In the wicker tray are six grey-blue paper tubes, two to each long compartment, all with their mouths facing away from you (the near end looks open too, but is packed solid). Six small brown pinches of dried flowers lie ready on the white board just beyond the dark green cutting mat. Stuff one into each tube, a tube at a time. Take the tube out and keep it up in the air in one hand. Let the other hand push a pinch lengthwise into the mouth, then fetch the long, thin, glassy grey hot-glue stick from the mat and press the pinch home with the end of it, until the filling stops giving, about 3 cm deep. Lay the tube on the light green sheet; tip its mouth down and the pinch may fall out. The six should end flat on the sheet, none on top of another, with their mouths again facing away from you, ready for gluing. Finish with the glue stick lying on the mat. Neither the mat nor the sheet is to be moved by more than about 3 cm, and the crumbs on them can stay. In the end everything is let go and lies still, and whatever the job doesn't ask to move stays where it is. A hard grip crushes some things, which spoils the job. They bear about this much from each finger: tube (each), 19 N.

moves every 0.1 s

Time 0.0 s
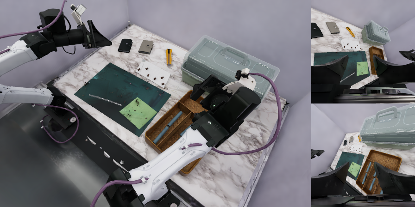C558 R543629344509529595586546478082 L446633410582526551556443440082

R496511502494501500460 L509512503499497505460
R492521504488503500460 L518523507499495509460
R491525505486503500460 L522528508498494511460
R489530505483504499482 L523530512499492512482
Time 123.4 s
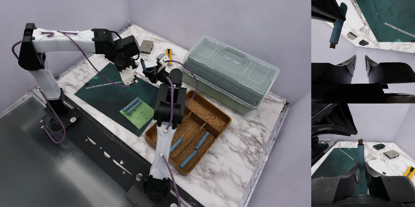C558 R484674407419488558559498581017 L462662411517586548414536465028

L480510499481482477500
L482510499482482477500
L483511498482482477500
L484511498482482476500
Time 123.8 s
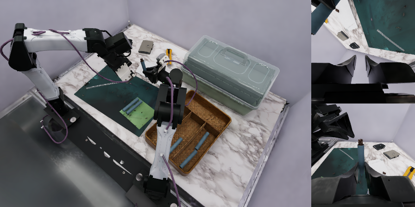C558 R484674407419488558559498581017 L453668412521590539429541444028

L486511497482482476500
L488511497482482476500
L491511497482483476500
L493512497482483476500
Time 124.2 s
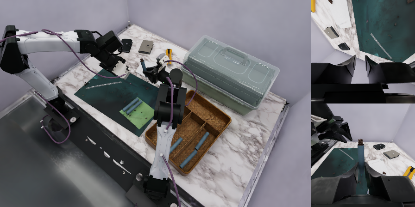C558 R484674407419488558559498581017 L446675412528591531448541425028

L494513496482483475500
L496513496483483475500
L498513496483484475500
L501513496484484475500
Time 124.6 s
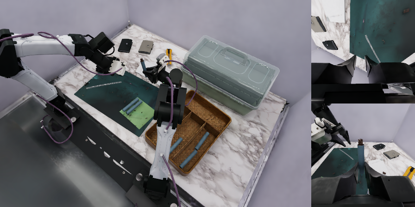C558 R484674407419488558559498581017 L439683411536590523470535411028

L503513497484484474500
L503513496484484474500
L504512497484484474500
L506511498485484474500
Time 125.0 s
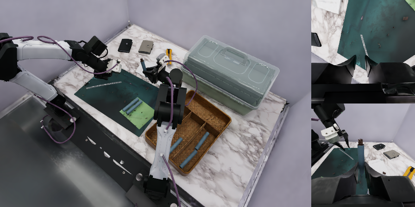C558 R484674407419488558559498581017 L435692410545587518493523403028

L511502499490490478500
L511500500491491479500
L512497501492492479500
L509499502492492480500
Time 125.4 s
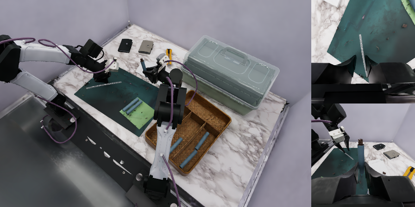C558 R484674407419488558559498581017 L433697410553583516509513401028

L509496501494495483500
L511493501495496484500
L512492502496497485500
L509494501496497486500
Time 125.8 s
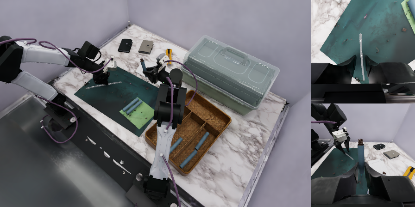C558 R484674407419488558559498581017 L432700410558580516517507402028

L508496501496497486500
L508496501496497487500
L507496501496497487500
L509494501497499488500
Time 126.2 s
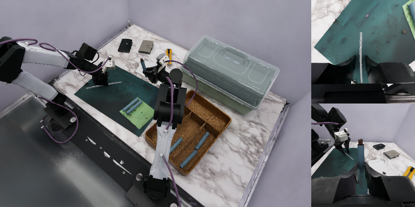C558 R484674407419488558559498581017 L431702409561578516523502403028

L509492501498500490500
L510491501499502491500
L510490501500502492500
L509491501500502493500
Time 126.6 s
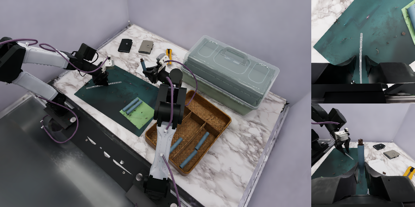C558 R484674407419488558559498581017 L432702409563576516525500403028

L508492501500502493500
L507493500500502494500
L505494500500502495500
L503496499500502497500
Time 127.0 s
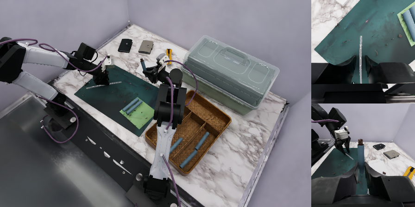C558 R484674407419488558559498581017 L434701410567573515523499403028

L502497499
L501498500
hold
hold
